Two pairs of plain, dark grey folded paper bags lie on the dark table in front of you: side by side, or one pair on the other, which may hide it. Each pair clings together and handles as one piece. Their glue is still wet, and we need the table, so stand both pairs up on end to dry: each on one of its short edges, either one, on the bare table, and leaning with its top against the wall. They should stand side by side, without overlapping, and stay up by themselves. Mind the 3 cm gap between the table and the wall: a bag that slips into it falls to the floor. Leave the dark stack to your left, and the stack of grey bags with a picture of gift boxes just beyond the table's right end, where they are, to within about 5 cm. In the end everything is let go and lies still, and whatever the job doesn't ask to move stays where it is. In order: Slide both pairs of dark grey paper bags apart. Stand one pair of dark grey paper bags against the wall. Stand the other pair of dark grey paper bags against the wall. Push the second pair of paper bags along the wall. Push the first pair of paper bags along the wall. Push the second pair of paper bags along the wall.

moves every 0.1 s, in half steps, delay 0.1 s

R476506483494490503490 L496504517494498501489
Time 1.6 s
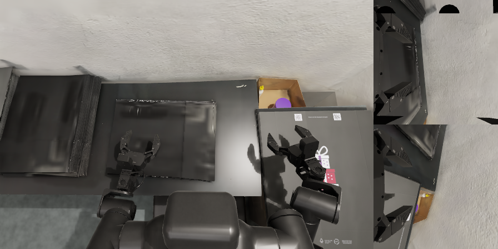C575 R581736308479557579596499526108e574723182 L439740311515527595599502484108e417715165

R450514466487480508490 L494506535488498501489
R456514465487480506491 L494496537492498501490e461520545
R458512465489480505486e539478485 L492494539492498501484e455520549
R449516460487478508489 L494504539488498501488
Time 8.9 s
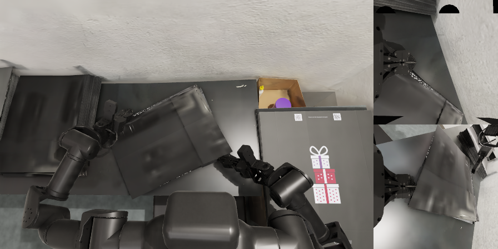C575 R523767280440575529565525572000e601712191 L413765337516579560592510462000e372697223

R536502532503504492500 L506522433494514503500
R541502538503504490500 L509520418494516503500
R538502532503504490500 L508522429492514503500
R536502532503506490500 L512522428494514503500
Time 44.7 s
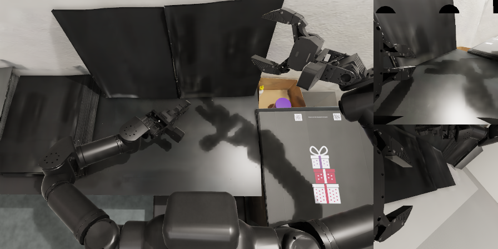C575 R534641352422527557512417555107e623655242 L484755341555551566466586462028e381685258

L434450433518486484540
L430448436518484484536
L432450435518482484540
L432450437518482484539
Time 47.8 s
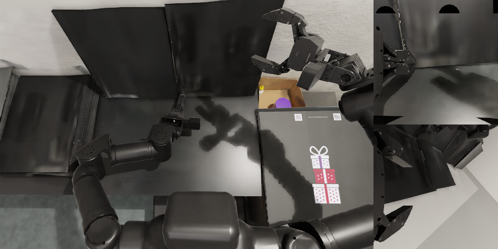C575 R534641352422527557512417555107e623655242 L479764358514547587492588453000e402702267

L485498508
L476500501
L474498499
L476498499
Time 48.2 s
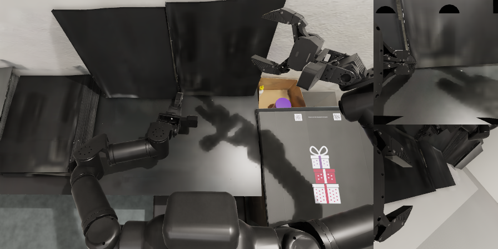C575 R534641352422527557512417555107e623655242 L476764360513547587492588453000e401701266

L476500501
L472502501
L472502501
L486502500e492490501
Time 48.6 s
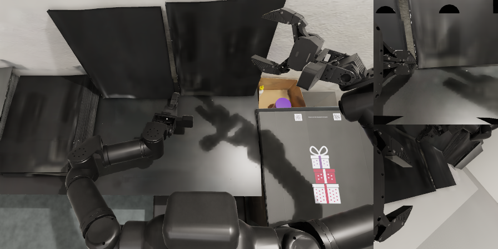C575 R534641352422527557512417555107e623655242 L471764360514547587492588454000e397699265

L498502498e501492506
L502490470502500500514
L503482441504502500509
L506486429504504498507
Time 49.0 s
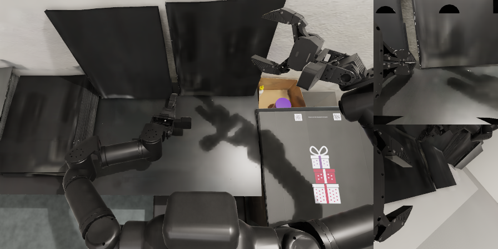C575 R534641352422527557512417555107e623655242 L469762356513546588492589454004e394698263

L499464426513508494532
L491440421523512493532
L486434415525516493540
L488436415525516493540
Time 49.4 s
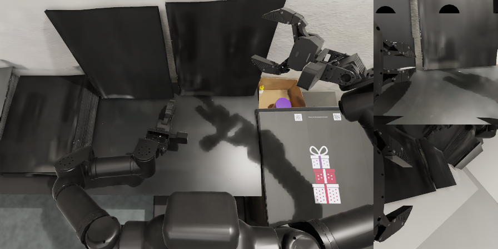C575 R534641352422527557512417555107e623655242 L468752342520534592493594467034e385697255

L488434417527516493540
L490434417527516493540
L492466449514510496540
L500498480500504498530
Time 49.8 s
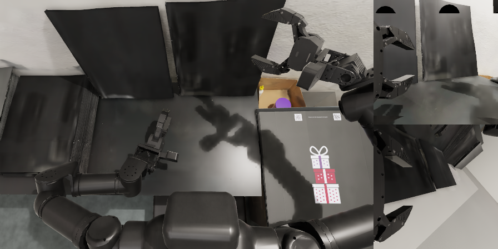C575 R534641352422527557512417555107e623655242 L465738327531514594495599487083e375691243

L502500498498500498518
L502500500500500500508
hold
hold
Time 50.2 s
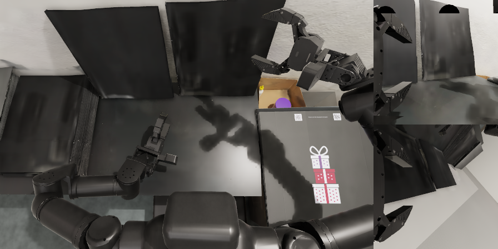C575 R534641352422527557512417555107e623655242 L465738326532514594495599487107e374690242

hold
hold
hold
hold
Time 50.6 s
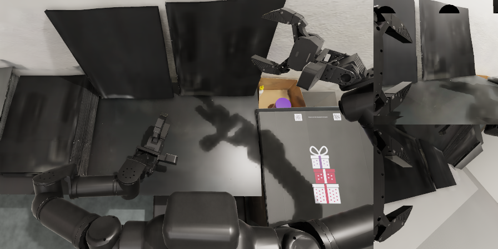C575 R534641352422527557512417555107e623655242 L465738326532514594495599487108e374691242

hold
hold
hold
hold
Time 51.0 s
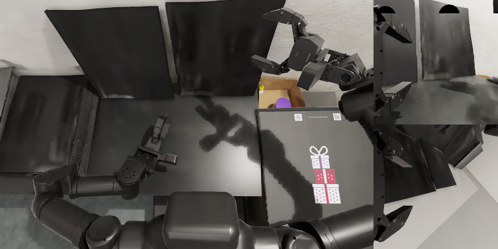C575 R534641352422527557512417555107e623655242 L465738326532514594495599487108e374691242

hold
hold
hold
hold
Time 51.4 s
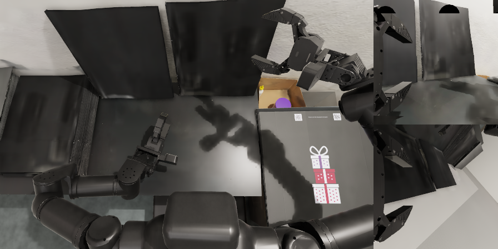C575 R534641352422527557512417555107e623655242 L465738326532514594495599487108e374691242

done
